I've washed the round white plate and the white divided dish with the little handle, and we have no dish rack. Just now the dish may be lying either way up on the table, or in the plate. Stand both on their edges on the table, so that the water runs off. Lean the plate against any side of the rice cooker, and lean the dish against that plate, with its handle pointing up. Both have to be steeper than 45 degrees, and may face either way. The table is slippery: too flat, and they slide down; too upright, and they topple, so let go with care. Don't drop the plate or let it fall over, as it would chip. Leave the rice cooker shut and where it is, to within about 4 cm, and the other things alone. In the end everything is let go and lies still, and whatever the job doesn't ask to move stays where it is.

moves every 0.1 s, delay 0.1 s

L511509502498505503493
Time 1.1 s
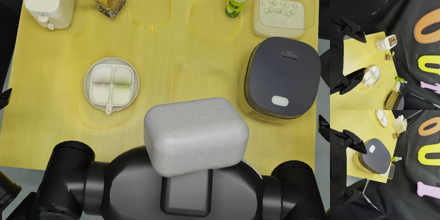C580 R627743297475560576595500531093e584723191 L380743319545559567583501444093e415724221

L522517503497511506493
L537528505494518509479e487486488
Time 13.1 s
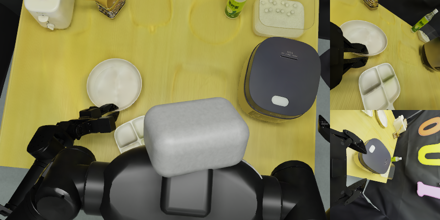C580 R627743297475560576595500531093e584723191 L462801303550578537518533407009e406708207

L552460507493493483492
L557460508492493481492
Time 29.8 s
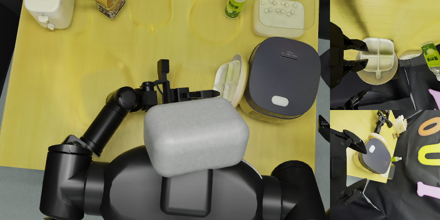C580 R627743297475560576595500531092e584723191 L549790315593534513535407492027e439736251

L466491496
L472492499
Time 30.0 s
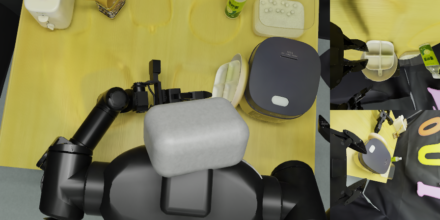C580 R627743297475560576595500531092e584723191 L540788314593534512535407492027e431735249

L485496499
L494499501
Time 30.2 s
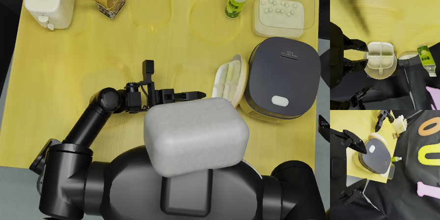C580 R627743297475560576595500531092e584723191 L537787313593534512535407492027e429734248

hold
hold
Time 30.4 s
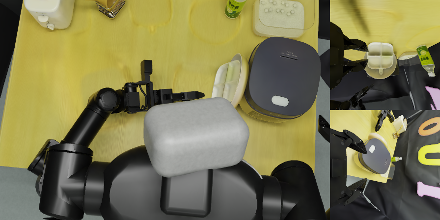C580 R627743297475560576595500531092e584723191 L537786313593534512535407492027e428734248

hold
hold
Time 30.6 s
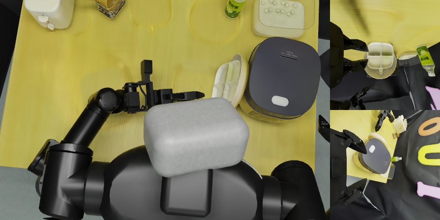C580 R627743297475560576595500531092e584723191 L537786313593534512535407492027e428734248

hold
hold
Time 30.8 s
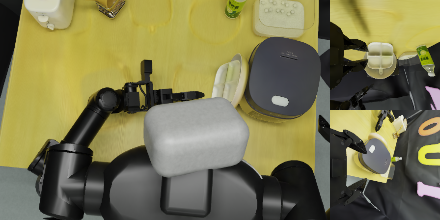C580 R627743297475560576595500531092e584723191 L537786313593534513535407492027e428734248

hold
hold
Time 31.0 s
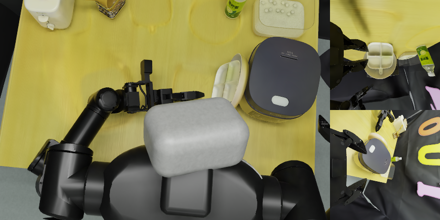C580 R627743297475560576595500531092e584723191 L537786313593534513535407492027e428734248

hold
hold
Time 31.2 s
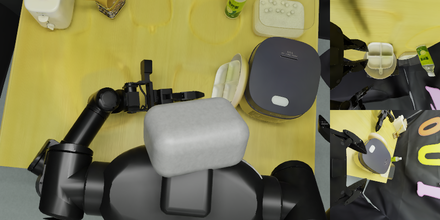C580 R627743297475560576595500531092e584723191 L537786313593534513535407492027e428734248

hold
hold
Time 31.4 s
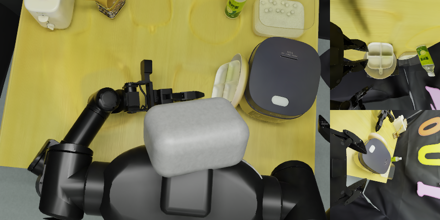C580 R627743297475560576595500531092e584723191 L537786313593534513535407492027e428734248

done
